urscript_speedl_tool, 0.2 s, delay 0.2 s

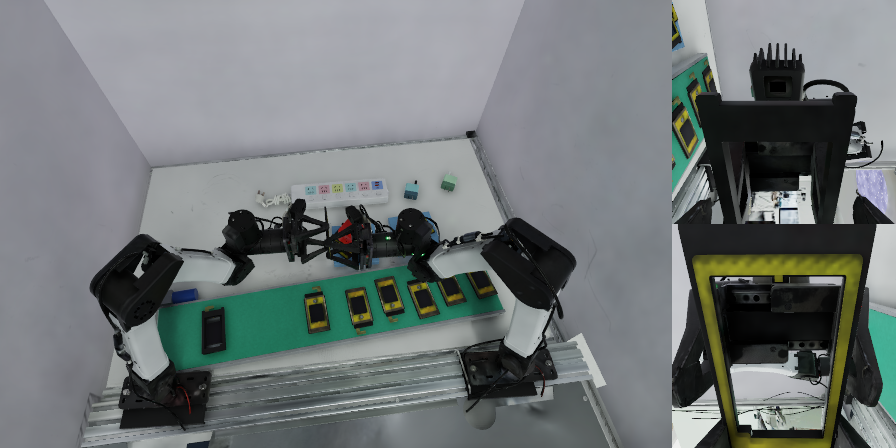R -28 752 422, -100 1 -7, 1 100 -1, 57. L -47 752 453, 100 -1 7, -1 -100 1, 82. Camera 967, -2 84 55, 100 3 0

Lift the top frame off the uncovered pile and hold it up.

speedl(in_tool([-0.001, 0.001, -0.002, 0.00, 0.00, 0.00]), a=5) # right
rq_move(142) # right
speedl(in_tool([0.000, 0.000, 0.000, 0.00, 0.00, 0.00]), a=5) # left
rq_move(29) # left
